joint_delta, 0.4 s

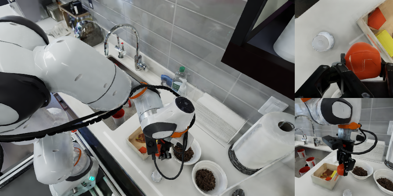R joints -21 -4 -11 -152 -6 137 6, 305 -204 277, -21 6 -98, 56 82 -7, 51. Camera 76 -370 1047, 41 45 -79, 74 -68 0

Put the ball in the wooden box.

R506498492505498493500460
